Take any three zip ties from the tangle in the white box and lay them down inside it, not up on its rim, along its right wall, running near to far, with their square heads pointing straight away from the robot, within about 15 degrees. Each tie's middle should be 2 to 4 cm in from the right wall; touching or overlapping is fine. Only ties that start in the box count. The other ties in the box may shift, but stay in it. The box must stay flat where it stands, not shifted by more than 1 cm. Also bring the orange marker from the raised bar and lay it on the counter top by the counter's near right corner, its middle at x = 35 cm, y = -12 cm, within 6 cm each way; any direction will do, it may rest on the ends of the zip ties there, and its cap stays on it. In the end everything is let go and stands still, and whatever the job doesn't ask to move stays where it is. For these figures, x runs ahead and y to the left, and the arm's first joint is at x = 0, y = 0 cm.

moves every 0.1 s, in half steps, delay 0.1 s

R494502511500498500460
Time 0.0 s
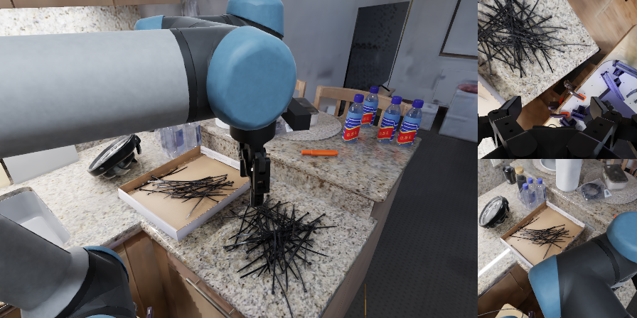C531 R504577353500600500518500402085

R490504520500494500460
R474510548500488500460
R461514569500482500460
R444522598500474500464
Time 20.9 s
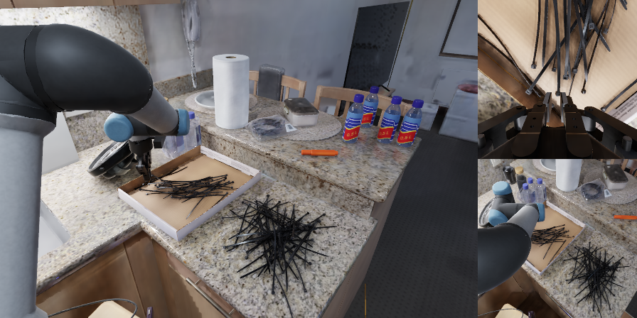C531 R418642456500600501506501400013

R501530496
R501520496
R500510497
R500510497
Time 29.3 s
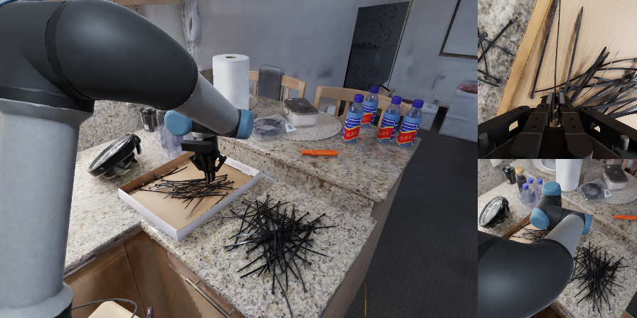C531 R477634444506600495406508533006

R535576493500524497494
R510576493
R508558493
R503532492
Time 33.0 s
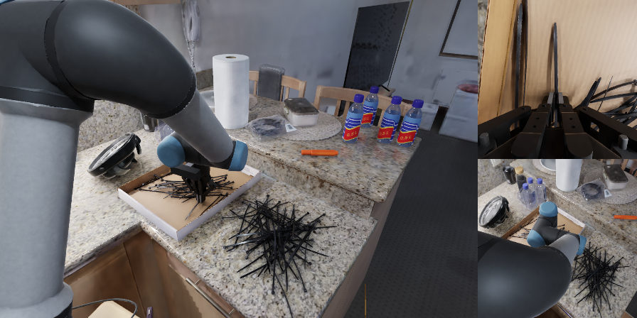C531 R467648434499600500410499544004

R483474455
R487466458
R492466467
R496472475
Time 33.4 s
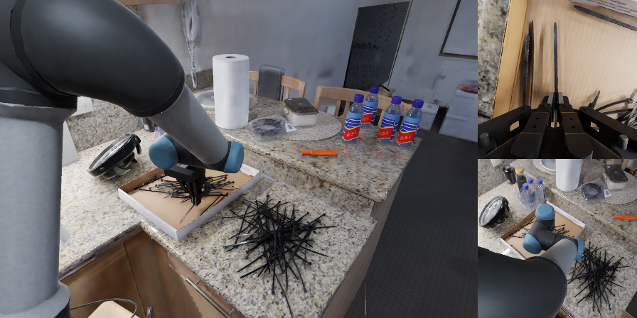C531 R464644427499600500410499544004

R500484487
R499492494
hold
hold
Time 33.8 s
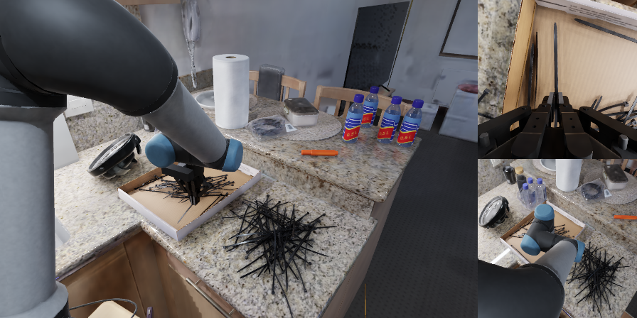C531 R464642424499600500410499544004

hold
hold
hold
R505500494495500494496
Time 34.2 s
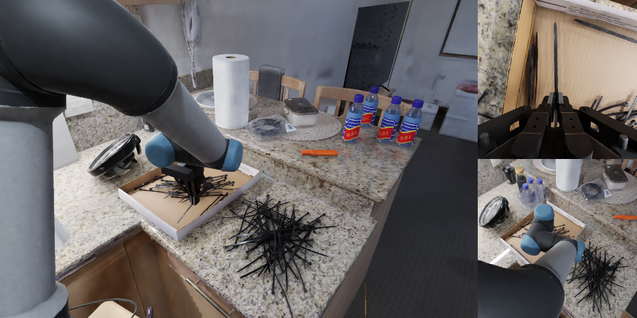C531 R464642424499600500410499544004

R508502489490500487496
R514506481482502477496
R517510480479502472496
R517520480479504472496
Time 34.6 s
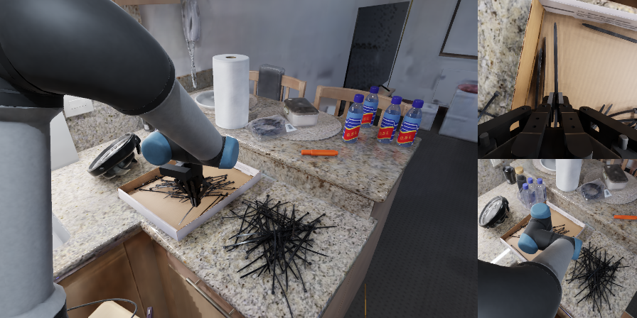C531 R465642422508599493411511544004

R518526483482502477496
R511528488490502487496
R509526494496500495496
R503516500
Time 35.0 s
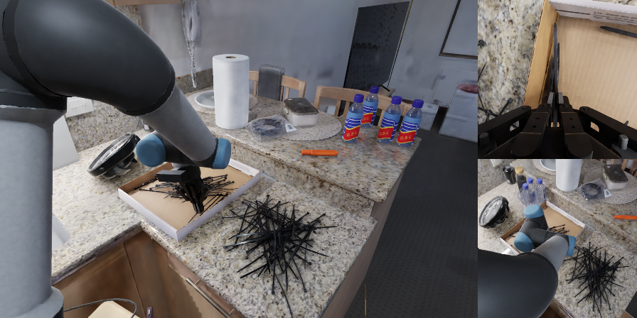C531 R468646419521596483414526544004

R502510501
R499504502500500500514
R499506502500500500509
R499506502500500500509
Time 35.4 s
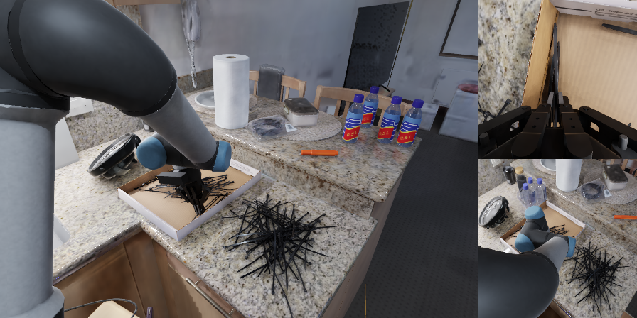C531 R468647419521596484414526544010

R500504500
hold
hold
hold
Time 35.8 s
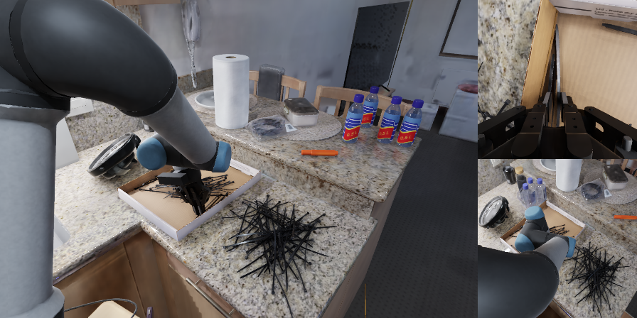C531 R468648418521596484414526544013

hold
hold
R498488503
R494476505
R490442513
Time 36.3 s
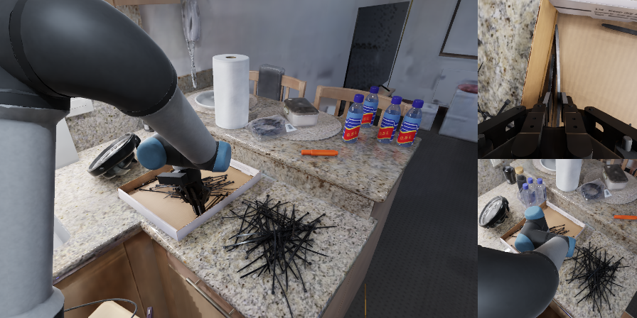C531 R468647419521596484414526544013

R491416518502502501500
R524404528508510503500
R558410533512520507500
R597414540517528510500
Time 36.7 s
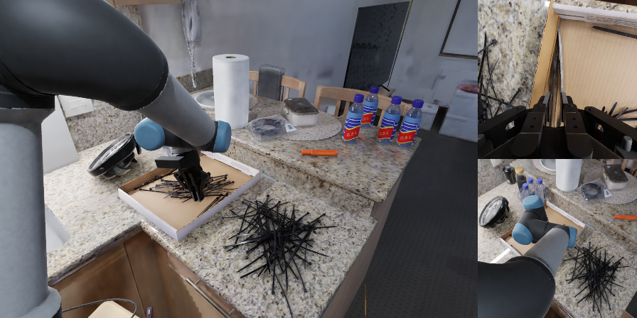C531 R469634422519597485415524547013

R612412544519534512500
R624414547519536514500
R626414549518538513500
R632422551516538512500
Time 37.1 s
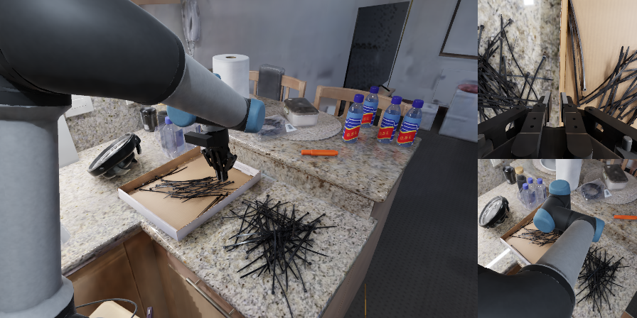C531 R489619430509599492426512566013

R635430550514540511500
R638446553510540510537
R638456555507542508537
R641472558504544505536
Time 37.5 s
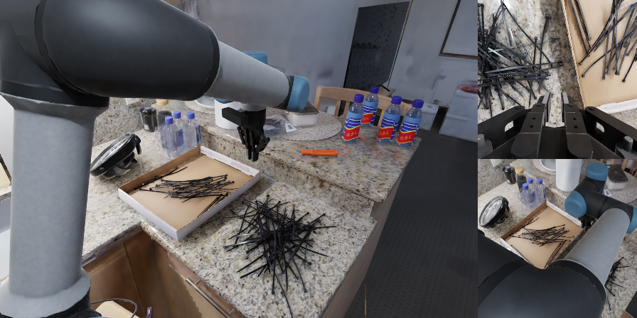C531 R513608439501600499444501583021

R643480559503544502522
R643488559502544501510
R643492562500544500500
R643496562500544500500
